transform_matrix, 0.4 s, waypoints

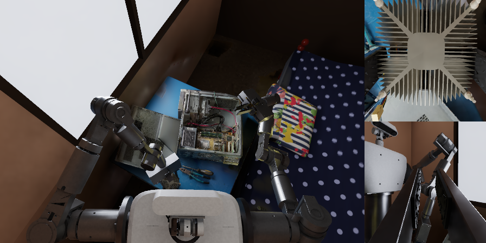R 461 -236 491, -47 78 42, 86 51 0, 14. L 216 68 143, -25 -18 -95, -57 82 0, 80. Camera 7 20 1339, 42 -1 -91, 1 -100 2
right matrix: 0.211 0.860 -0.465 0.461 -0.362 0.511 0.780 -0.236 0.908 0.003 0.419 0.491; gripper: 0.014
left matrix: -0.783 -0.568 -0.254 0.216 -0.539 0.823 -0.180 0.068 0.311 -0.004 -0.950 0.143; gripper: 0.080

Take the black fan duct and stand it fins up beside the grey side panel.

right matrix: 0.211 0.860 -0.465 0.461 -0.361 0.511 0.780 -0.236 0.908 0.004 0.419 0.491; gripper: 0.013
left matrix: -0.783 -0.567 -0.256 0.214 -0.538 0.824 -0.180 0.069 0.312 -0.003 -0.950 0.136; gripper: 0.045
